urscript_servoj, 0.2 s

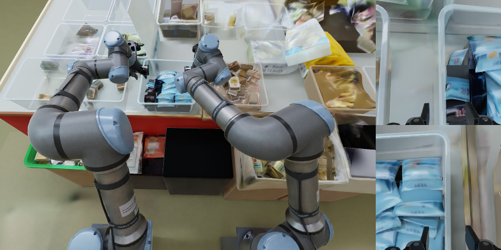R joints -62 -130 -70 -53 90 29, 782 -42 162, 26 14 -96, 0 -99 -14, 48. L joints -81 -124 -78 -55 80 6, 780 245 167, 25 -14 -96, 0 -99 14, 48. Camera 37 -8 999, 48 0 -88, 2 -100 1
servoj([-1.0809, -2.2643, -1.2292, -0.9255, 1.5704, 0.5015]) # right
rq_move(116) # right
servoj([-1.4146, -2.1706, -1.3581, -0.9530, 1.3964, 0.1114]) # left
rq_move(116) # left

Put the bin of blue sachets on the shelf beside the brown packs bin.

servoj([-1.0812, -2.2400, -1.1969, -0.9801, 1.5684, 0.5020]) # right
rq_move(114) # right
servoj([-1.4133, -2.1458, -1.3224, -1.0084, 1.3965, 0.1128]) # left
